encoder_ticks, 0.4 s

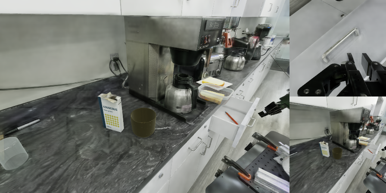R joints -64 26 -4 -138 56 128 -102, 258 -302 -62, 48 48 -73, 11 79 60, 21. Camera 53 634 438, 75 -46 -48, -53 -85 -1
1317,2345,2006,479,2684,3500,888,21

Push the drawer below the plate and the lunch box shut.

1313,2415,2039,530,2737,3531,846,21
